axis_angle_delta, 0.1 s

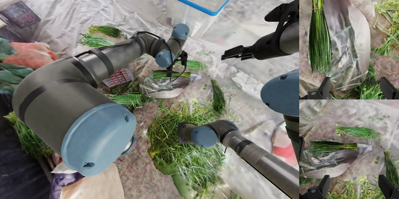R 376 -350 616, 47 2 -88, 4 -100 0, 88. L 456 -89 364, 0 0 -100, -100 -6 0, 87. Camera 51 9 946, 28 4 -96, 7 -100 -2

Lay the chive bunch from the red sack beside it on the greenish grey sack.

right position: 0.0 0.0 0.0
left position: 1.7 4.5 -2.5; rotation: 0.07 0.09 0.99 0.3; gripper: 8.8
